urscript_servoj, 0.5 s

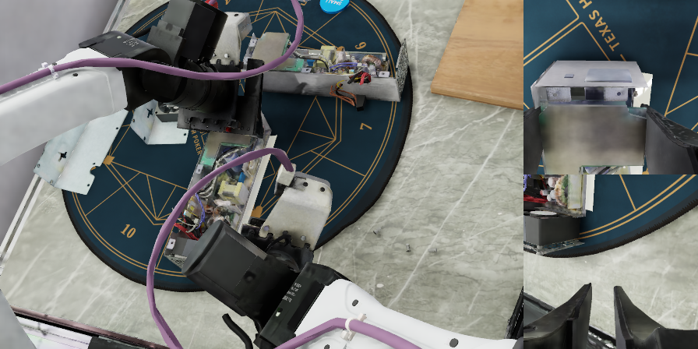R joints 65 89 48 -8 17 68, 182 45 75, 54 45 -71, 2 -85 -53, 16. L joints -25 114 86 -37 -9 -17, 410 131 53, 44 -4 -90, -10 -100 0, 68. Camera 5 -206 701, 42 36 -83, 19 -93 -31
servoj([1.1373, 1.5516, 0.8416, -0.1311, 0.3046, 1.1785]) # right
rq_move(208) # right
servoj([-0.4374, 1.9977, 1.4955, -0.6385, -0.1587, -0.3025]) # left
rq_move(57) # left

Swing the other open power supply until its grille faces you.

servoj([0.7869, 1.4590, 0.5587, 0.3556, 0.0047, 0.4851]) # right
rq_move(121) # right
servoj([-0.4482, 1.9798, 1.4922, -0.6409, -0.1616, -0.2978]) # left
rq_move(1) # left
